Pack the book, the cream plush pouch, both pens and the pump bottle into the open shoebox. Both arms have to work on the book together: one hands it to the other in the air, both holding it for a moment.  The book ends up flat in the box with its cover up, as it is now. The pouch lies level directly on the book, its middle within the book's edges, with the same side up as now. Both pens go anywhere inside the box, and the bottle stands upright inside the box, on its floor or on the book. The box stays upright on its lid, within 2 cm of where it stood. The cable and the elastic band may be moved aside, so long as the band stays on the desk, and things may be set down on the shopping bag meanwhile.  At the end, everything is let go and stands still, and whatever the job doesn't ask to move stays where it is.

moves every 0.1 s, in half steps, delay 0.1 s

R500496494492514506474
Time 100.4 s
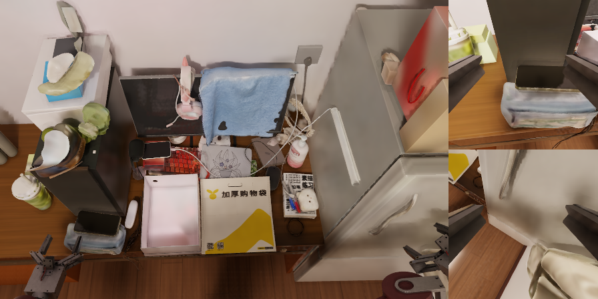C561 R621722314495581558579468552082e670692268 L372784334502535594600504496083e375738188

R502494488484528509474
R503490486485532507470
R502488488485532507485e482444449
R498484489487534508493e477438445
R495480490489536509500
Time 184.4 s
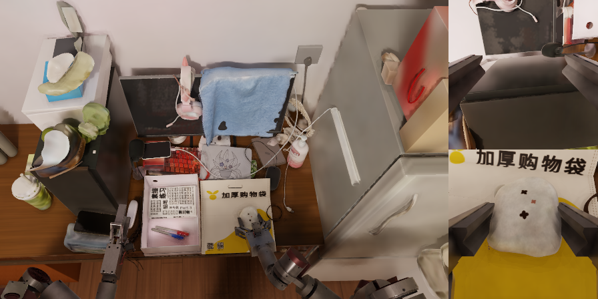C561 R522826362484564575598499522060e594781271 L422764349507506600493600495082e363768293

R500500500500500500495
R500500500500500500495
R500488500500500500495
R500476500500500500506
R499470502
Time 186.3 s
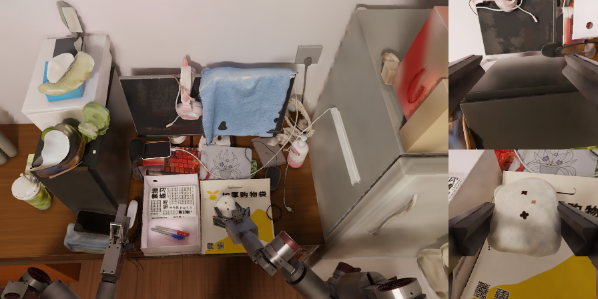C561 R495799364467564569594513533060e577776284 L422764349507506600493600495082e363768293

R402392477500480513500e436458539
R458452488501492504500e471480516
R490488499
hold
hold
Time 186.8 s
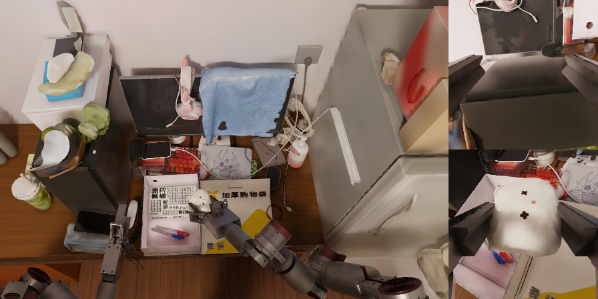C561 R477781361455561565588519543060e564769292 L422764349507506600493600495082e363768293

hold
R496502501500498500500e502500501
R483508500501492498500e500498506
R465518503503486492500e496492511
R452526505504482489500e490488516
R441532505504476489500e488484521
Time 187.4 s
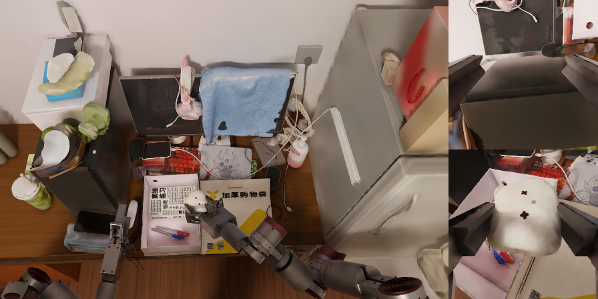C561 R473785361453563562586515549060e563768293 L422764349507506600493600495082e363768293

R433538504502472488500e487480525
R431546504502470488500e484476528
R432546506502470488500e484474528
R436550508501472490500e481470530
R440548509501474492500e481468530
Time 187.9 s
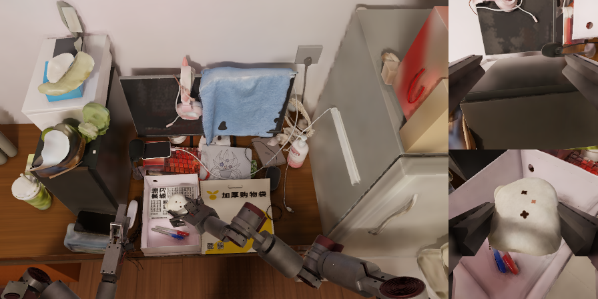C561 R456797362446567550570504571060e560762300 L422764349507506600493600495082e363768293

R447548511500478494500e481466530
R457542515499482496500e483466526
R466536520501484496500e483468524
R473532522501488498500e484468522
R481526525501490498500e487470519
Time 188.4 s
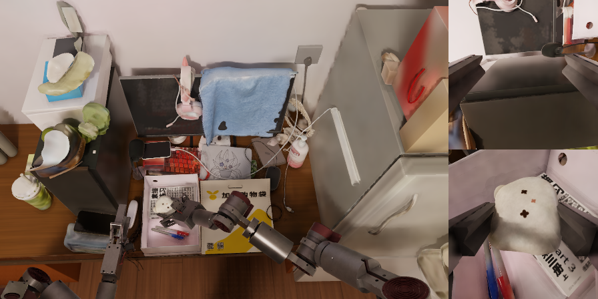C561 R444810365441571539556500583060e556754306 L422764349507506600493600495082e363768293

R490522524500494500500e488474517
R495518521500498500500e494480513
R498510518e493484508
R498504512e496490505
R499502504e497496501
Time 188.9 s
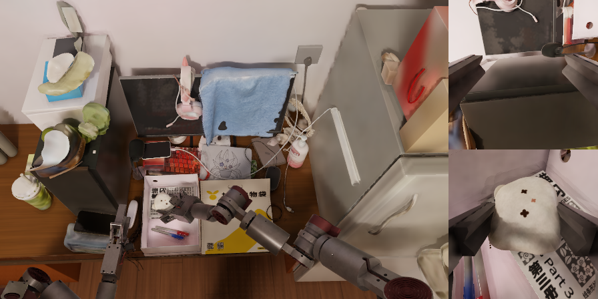C561 R442815371440571537552500585060e553749310 L422764349507506600493600495082e363768293

hold
hold
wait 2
R500506500
R500514500500498500500
R500516500
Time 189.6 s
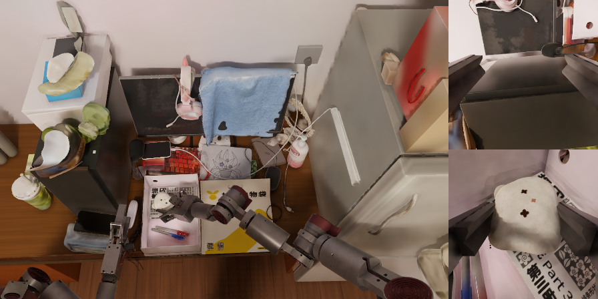C561 R442816371440571537552499585060e553748310 L422764349507506600493600495082e363768293

R500514500
R500510500
R500504500500500500520
R500500500500500500520e502494507
R500500500500500500514e502494507
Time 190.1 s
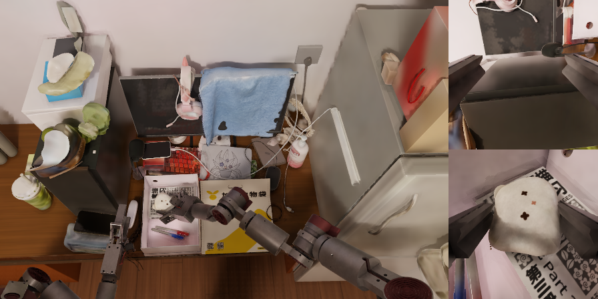C561 R442818371439571537551500586071e553748310 L422764349507506600493600495082e363768293

hold
hold
hold
hold
R502492501
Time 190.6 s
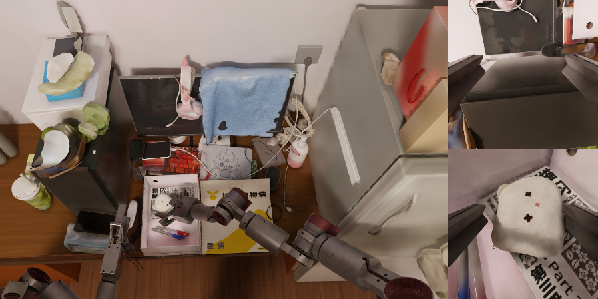C561 R441818370439571536551500586079e553748310 L422764349507506600493600495082e363768293

R503482499
R503480499
R504480499
R505480498
R505480498
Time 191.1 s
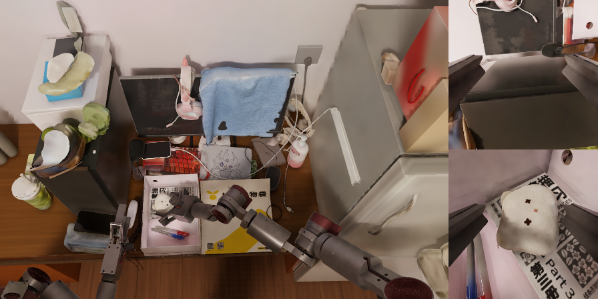C561 R442814370439571536551500586079e554748311 L422764349507506600493600495082e363768293

R503488499e508490513
Re504490512
R501498504
hold
hold
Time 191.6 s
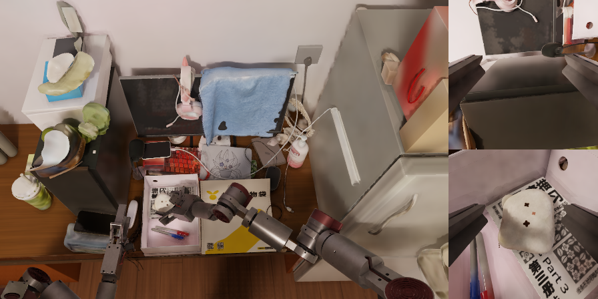C561 R442811370439571536551500586079e556748313 L422764349507506600493600495082e363768293

hold
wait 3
R501500498e499502497
R504496495502504501500e501512492
R510490495504508499500e504522482
R520482498506512500500e505532474
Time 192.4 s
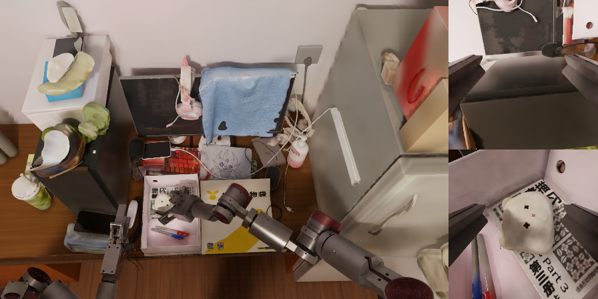C561 R443810370440570539553499585079e556749312 L422764349507506600493600495082e363768293

R532474511506522502500e507538468
R550464526508530503500e507540462
R568452541511536506500e511544457
R590448552511544510500e513544456
R609444557511550512500e513540456
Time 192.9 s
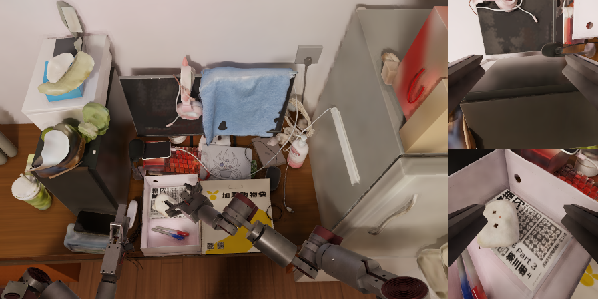C561 R456800378450564559574496567079e558758304 L422764349507506600493600495082e363768293

R619446554509548511500e511534457
R616454544507544511500e509528463
R597466531505536510500e508520471
R560482516502520505500e504512482
R523496506499508502500e501504492
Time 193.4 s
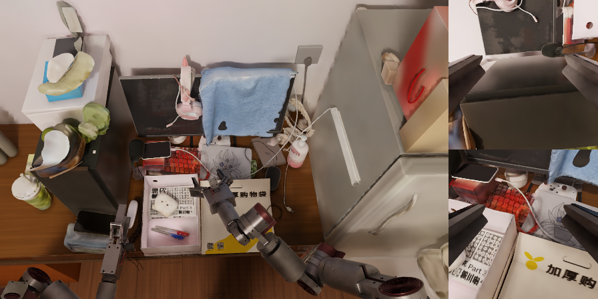C561 R482787389470555578594501535079e561766295 L422764349507506600493600495082e363768293

R506500502
hold
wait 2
R519506511502506501500e506504496
R570520543505522504500e517514489
R635540574509540505500e531526483
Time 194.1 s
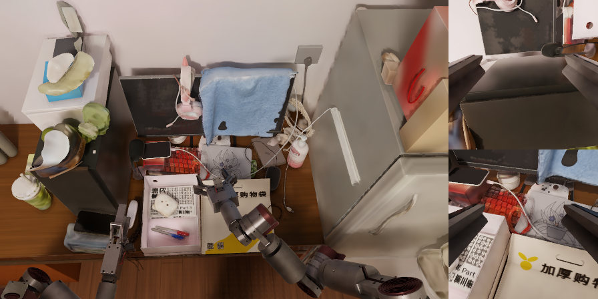C561 R487787392475554580596503529079e562767293 L422764349507506600493600495082e363768293

R694554588514552503500e543534475
R732556582520554498500e552538467
R750550567523552493500e558538461
R743536544525544488500e558534461
R708524521522534484500e553528463
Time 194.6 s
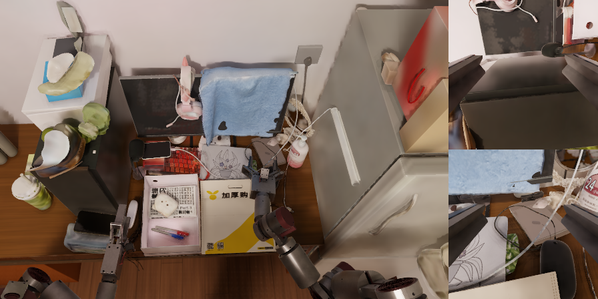C561 R542798412514538592599504483079e573775286 L422764349507506600493600495082e363768293

R660514509517522487500e542520470
R592506502510512491500e528512480
R535506497504504495500e511504493
R506500500
hold
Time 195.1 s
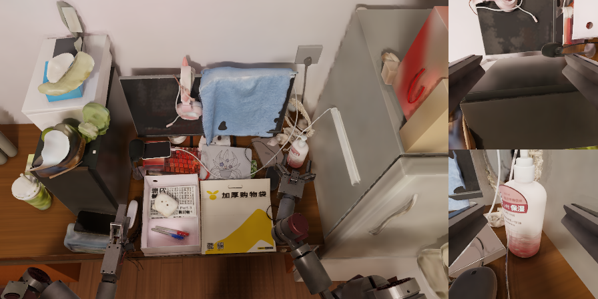C561 R570800414530525592595499469079e581779281 L422764349507506600493600495082e363768293

hold
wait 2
R503498510
R506498519
R507498523
R506500525
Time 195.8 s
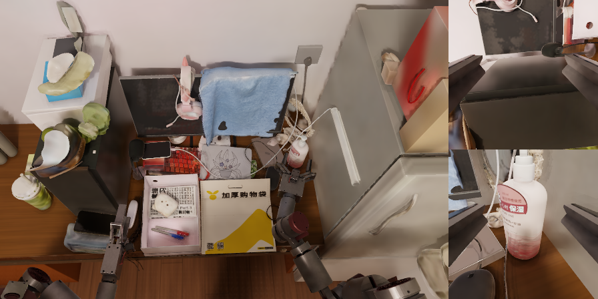C561 R571800416530525592595499469079e581779282 L422764349507506600493600495082e363768293

R507502523
R507504523
R507504522
R507504522
R504502514
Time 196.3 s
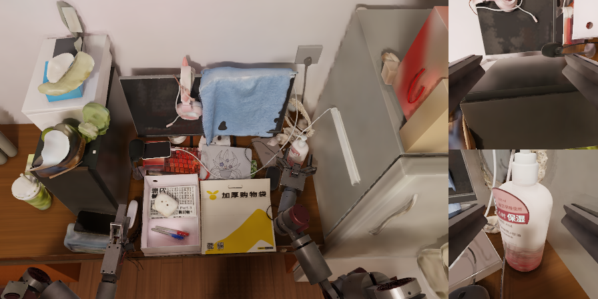C561 R572802422530525592595499470079e581778287 L422764349507506600493600495082e363768293

R504500514
R506502515
R506502515
R503502510499500502460
R501500503499500502460
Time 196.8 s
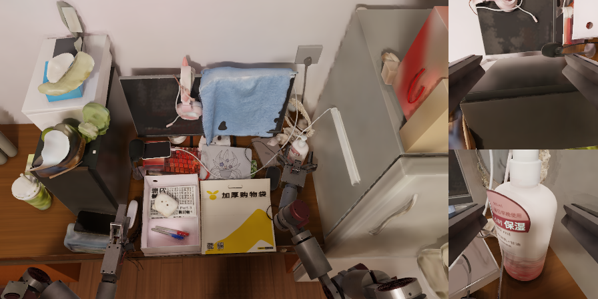C561 R573802426530526592595499470074e581777289 L422764349507506600493600495082e363768293

R500500500500500500460
R500500500501500498460
R500500500500500500460
R500500500500500500460
R501492498
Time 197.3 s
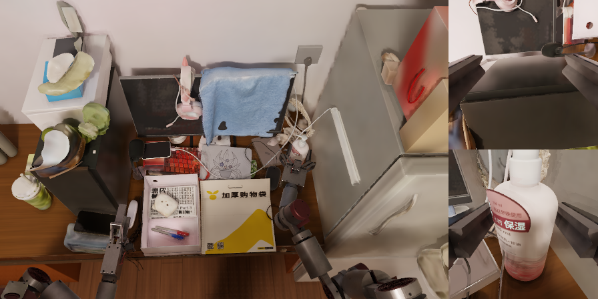C561 R574803426530526592595499469064e581777290 L422764349507506600493600495082e363768293

R499482497
R498478495
R498478493
R499480491
R498480489
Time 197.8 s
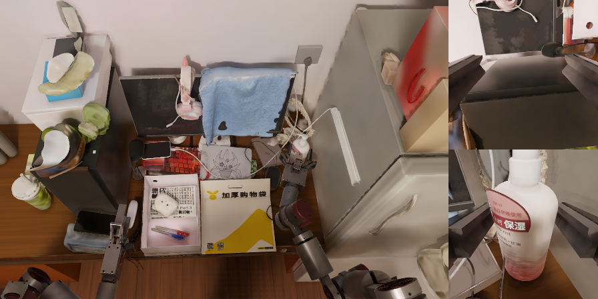C561 R573799425530526592595499469064e582777289 L422764349507506600493600495082e363768293

R498488493
hold
hold
hold
R498494493e499500496
R495478477e503504486
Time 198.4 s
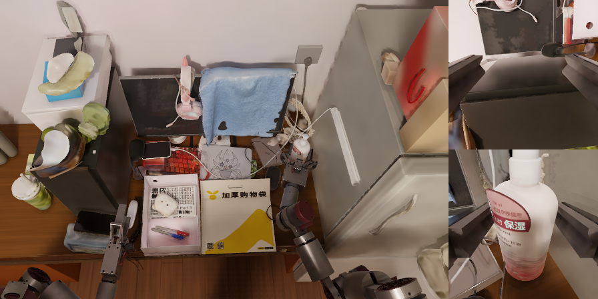C561 R573796423530526592595499469064e582778287 L422764349507506600493600495082e363768293

R491462459501498498490e507508475
R487450440e511512463
R487448428502498501490e512512458
R489450422e514510454
R494462426497498501490e512508458
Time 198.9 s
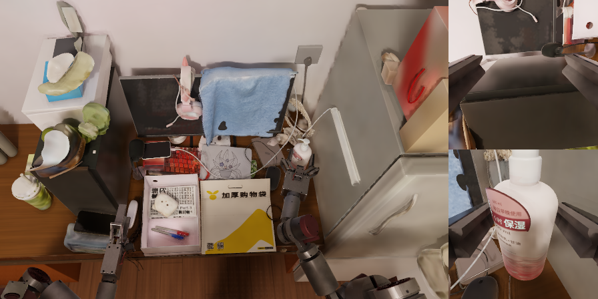C561 R570784410529524593596498471064e584780280 L422764349507506600493600495082e363768293

R494472439497496503490e510506465
R497484461e506504477
R499496485e503502491
hold
hold
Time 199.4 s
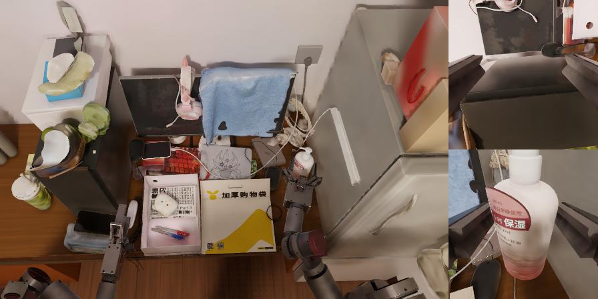C561 R569779399527526593596499473064e586781274 L422764349507506600493600495082e363768293

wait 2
R468500506497492501490e495498509
R379502520497474503490e480492527
R273492525495450507490e462484550
R194476509497432508490e447472566
R159454475502424507490e438462574
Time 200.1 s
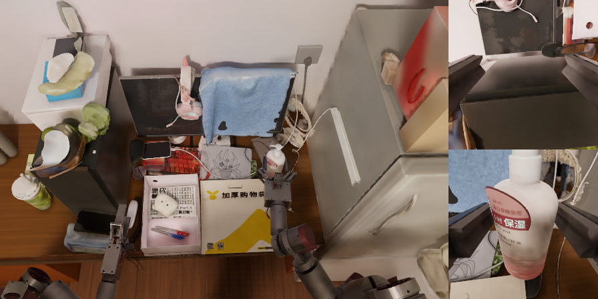C561 R536779402501530596600501499064e581778281 L422764349507506600493600495082e363768293

R169442441504424501490e437454573
R215436418506432500490e442452565
R281444416507446498490e455456552
R376462442504468499490e472472531
R453480477502488501490e490488511
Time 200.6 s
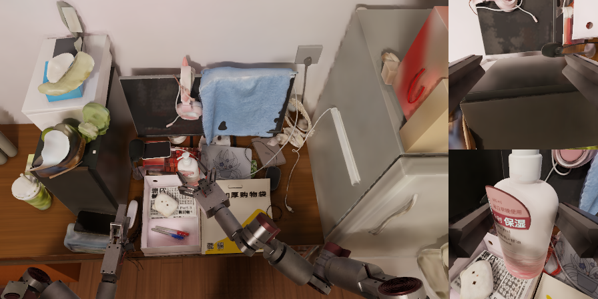C561 R464768385447527581584500555064e568769296 L422764349507506600493600495082e363768293

R491496497
hold
hold
hold
R499504502e500504494
R494520504e495510477
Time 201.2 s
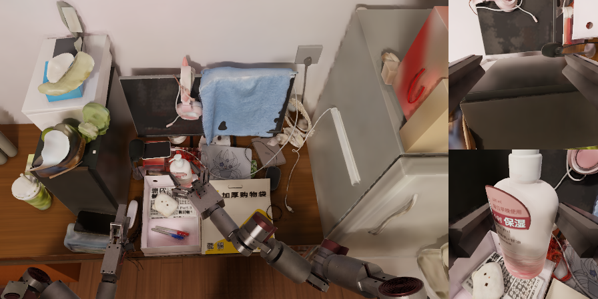C561 R461766384445527579582499557064e566768296 L422764349507506600493600495082e363768293

R494542506501500503490e492516457
R494562506e489520441
R499582502e486520432
R504588495e486516430
R504586489e487510434
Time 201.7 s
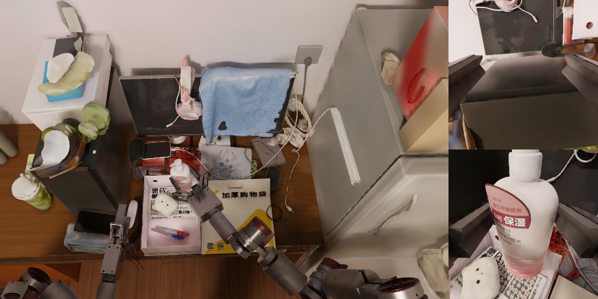C561 R460780386445525579582499557064e564771285 L422764349507506600493600495082e363768293

R507576486496500499490e489506447
R506550489e494502468
R502520494e498500489
hold
hold
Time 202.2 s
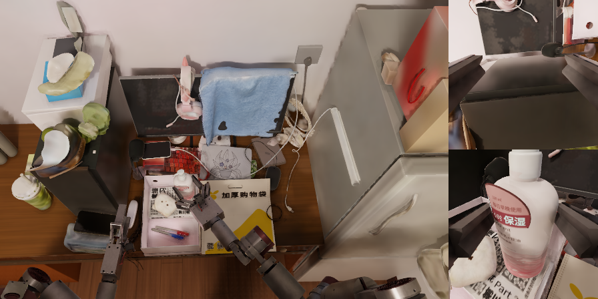C561 R461793384445526579582499558064e562773275 L422764349507506600493600495082e363768293

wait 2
R500506500
R500512500
R500514500
R500512500
R500510500e509502516
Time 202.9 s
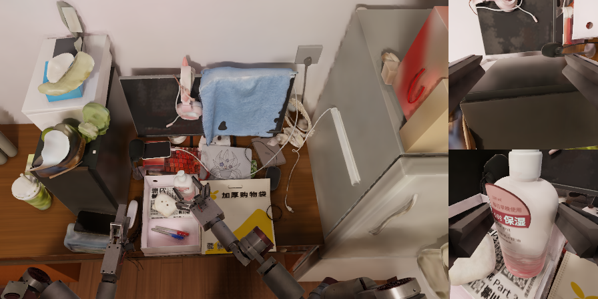C561 R461795384445526579582499558064e562773275 L422764349507506600493600495082e363768293

R501508498e514502520
R500502500503500497519
R501502503501500498519
R500500500500500500517
hold
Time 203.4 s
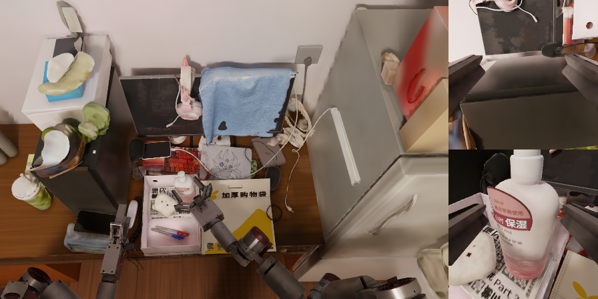C561 R460795384445526579582499557079e563773277 L422764349507506600493600495082e363768293

hold
hold
hold
R507498492
R512494483
R515496480
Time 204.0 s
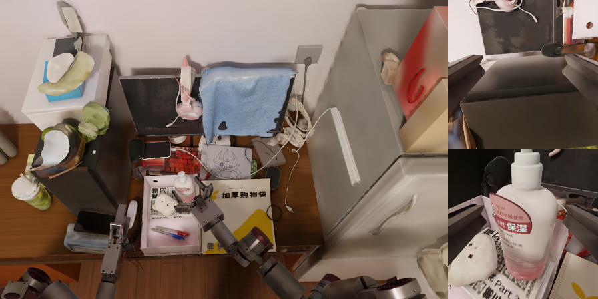C561 R461794383445525579582499557081e564774276 L422764349507506600493600495082e363768293

R514496479e527510507
R509498486e524508517
R509496493
R510494489
R510496489
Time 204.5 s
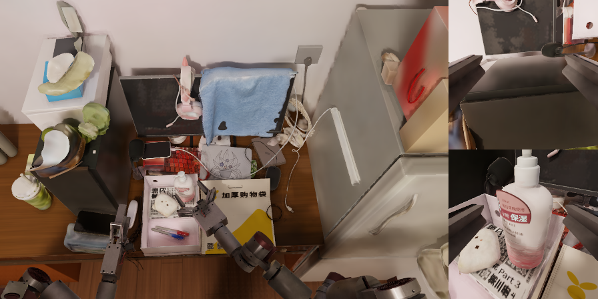C561 R464792379445525579582500557081e569776277 L422764349507506600493600495082e363768293

R511496487e520506509
R512490483e523506512
R512484485
R511482487
R511484487
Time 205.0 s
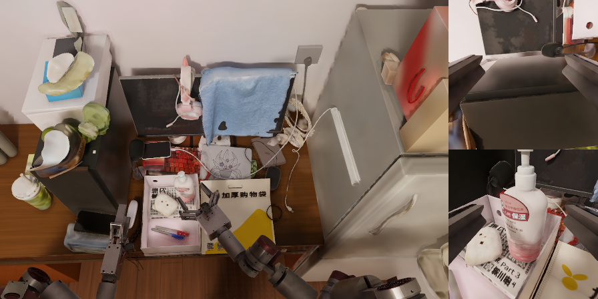C561 R467789375445525579582499557081e573777277 L422764349507506600493600495082e363768293

R509482486
R505490491e512500515
Re509500516
hold
hold
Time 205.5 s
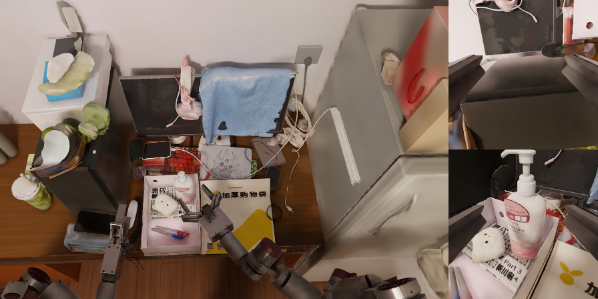C561 R468787372445526579582500557081e576777278 L422764349507506600493600495082e363768293

hold
hold
hold
hold
hold
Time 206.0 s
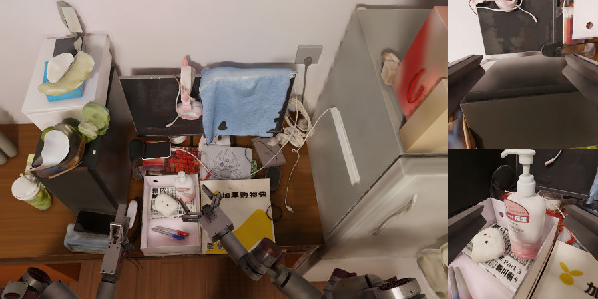C561 R468787372445526579582500557081e576777278 L422764349507506600493600495082e363768293

hold
hold
hold
hold
hold
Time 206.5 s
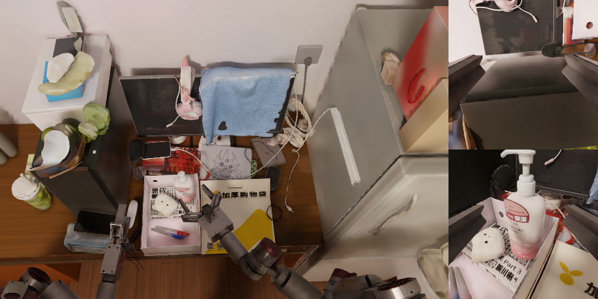C561 R468787372445526579582500557081e576777278 L422764349507506600493600495082e363768293

hold
hold
hold
hold
hold
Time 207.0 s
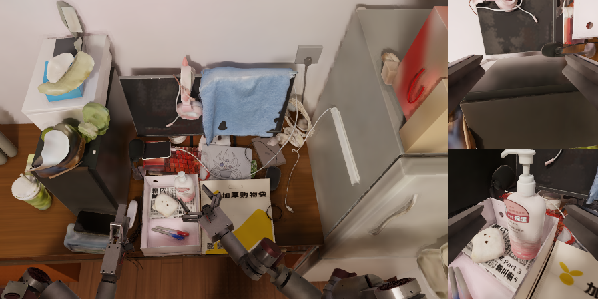C561 R468787372445526579582500557081e576777278 L422764349507506600493600495082e363768293

done
